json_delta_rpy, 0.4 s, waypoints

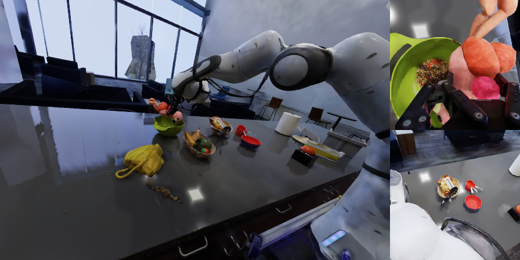R 812 328 148, 50 24 -83, 86 -25 45, 63. Camera -10 592 425, 79 -47 -40, -41 -88 22

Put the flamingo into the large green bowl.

{"arm": {"position": {"x": -15.0, "y": 6.7, "z": -48.4}, "rotation": {"roll": 0.0, "pitch": -1.1, "yaw": -0.3}, "grip": 0.29}}
